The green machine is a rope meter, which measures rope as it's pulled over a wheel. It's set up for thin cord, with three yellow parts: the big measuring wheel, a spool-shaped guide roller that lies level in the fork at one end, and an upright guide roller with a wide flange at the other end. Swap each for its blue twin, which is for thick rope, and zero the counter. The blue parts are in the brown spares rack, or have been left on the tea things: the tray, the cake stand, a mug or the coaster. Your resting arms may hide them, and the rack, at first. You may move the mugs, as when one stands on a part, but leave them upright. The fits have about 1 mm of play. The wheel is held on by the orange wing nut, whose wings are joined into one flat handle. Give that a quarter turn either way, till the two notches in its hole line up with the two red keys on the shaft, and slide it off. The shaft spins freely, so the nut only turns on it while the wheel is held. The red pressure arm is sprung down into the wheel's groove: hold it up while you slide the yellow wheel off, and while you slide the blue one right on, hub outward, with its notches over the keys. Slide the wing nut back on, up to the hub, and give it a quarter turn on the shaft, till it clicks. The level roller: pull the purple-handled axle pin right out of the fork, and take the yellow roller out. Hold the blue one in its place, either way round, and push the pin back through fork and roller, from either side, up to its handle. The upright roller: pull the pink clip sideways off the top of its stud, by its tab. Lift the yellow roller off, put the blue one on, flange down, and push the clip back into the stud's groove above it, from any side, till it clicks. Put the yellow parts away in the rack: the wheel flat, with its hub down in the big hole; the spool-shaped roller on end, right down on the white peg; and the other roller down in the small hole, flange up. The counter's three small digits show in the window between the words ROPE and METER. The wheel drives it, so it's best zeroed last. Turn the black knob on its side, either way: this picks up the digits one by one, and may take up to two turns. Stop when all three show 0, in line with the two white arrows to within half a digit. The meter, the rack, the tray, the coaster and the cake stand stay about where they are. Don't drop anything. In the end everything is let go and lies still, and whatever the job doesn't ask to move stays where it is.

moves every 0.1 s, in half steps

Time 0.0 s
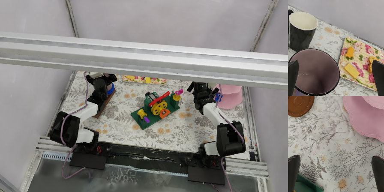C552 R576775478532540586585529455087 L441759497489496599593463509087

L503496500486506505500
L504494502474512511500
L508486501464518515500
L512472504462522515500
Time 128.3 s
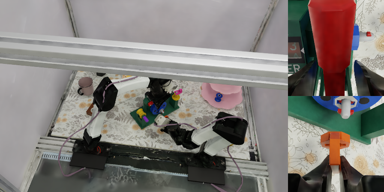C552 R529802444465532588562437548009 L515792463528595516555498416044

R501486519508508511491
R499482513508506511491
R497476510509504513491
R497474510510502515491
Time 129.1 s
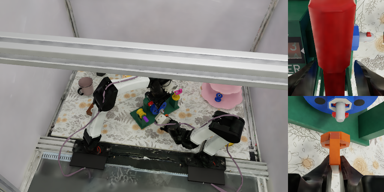C552 R529801446465529589565439545009 L515792463528595516555498416044

R500488503503502505491
R501492502
R501496502
hold
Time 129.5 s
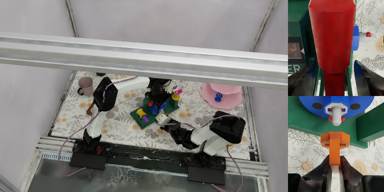C552 R529800446465527590567440544009 L515792463528595516555498416044

hold
hold
hold
hold
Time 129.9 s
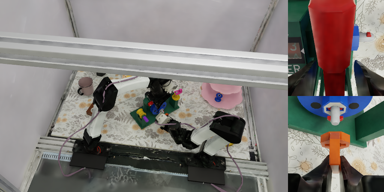C552 R529800446465527590567440544009 L515792463528595516555498416044

hold
hold
R495502503500498503491
R490498507499496508491
R488496511498498511491
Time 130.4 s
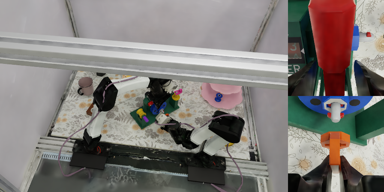C552 R530801447467528590566439543009 L515792463528595516555498416044

R484492512499496513491
R480490509499496513491
R477490509501494512491
R474486511501494512491
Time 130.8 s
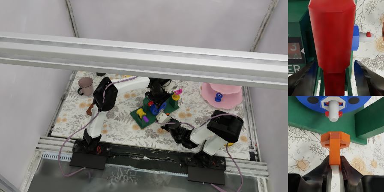C552 R530802448468529590567439544009 L515792463528595516555498416044

R475486513501494512491
R473484514501496512491
R475484513501494512491
R474484508502494510491
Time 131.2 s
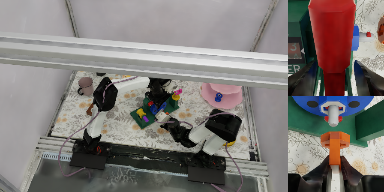C552 R530802449468529590567440544009 L515792463528595516555498416044

R477486506502494510491
R478486503502494510491
R478484503502494510491
R478484503502494510491
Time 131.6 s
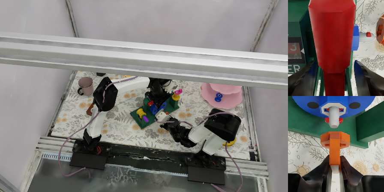C552 R529802450467529590567441544009 L515792463528595516555498416044

R481484504502494510491
R487488502503496508491
R494494502
hold
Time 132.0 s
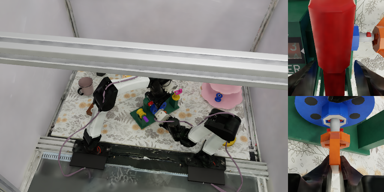C552 R527800450464526589569443545009 L515792463528595516555498416044

hold
R504504499
R504506499
R504506499
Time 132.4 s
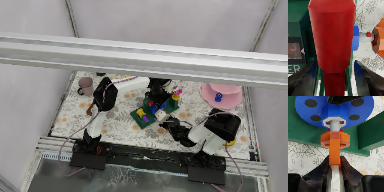C552 R526799450464526589569443545009 L515792463528595516555498416044

R504504499
R504502499
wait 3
R500502500
R500500503
hold
R498502504
R496502505
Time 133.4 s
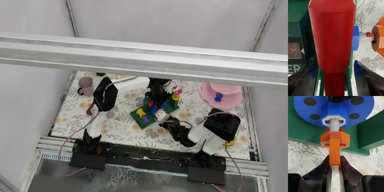C552 R527800450464526590569443544009 L515792463528595516555498416044

R495502506
R493498507
R489494508
R486494508
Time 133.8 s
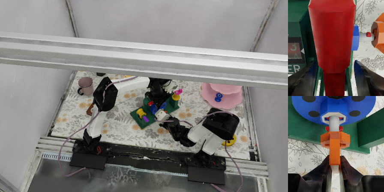C552 R527801451465527590569442544009 L515792463528595516555498416044

R484494509
R485496510
R486494512
R486494512
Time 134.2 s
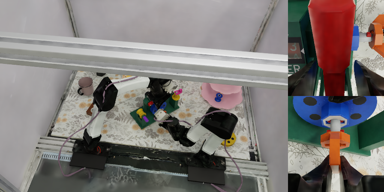C552 R526801452465527590569443544009 L515792463528595516555498416044

R488496511
R492498506
R495498503
R495498503
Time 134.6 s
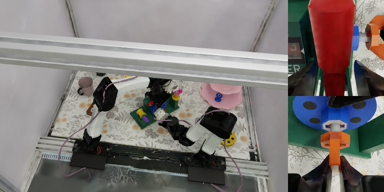C552 R526801452464526590569443544009 L515792463528595516555498416044

R495498503
R495498503
R496498501
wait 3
R497500502
R493500505
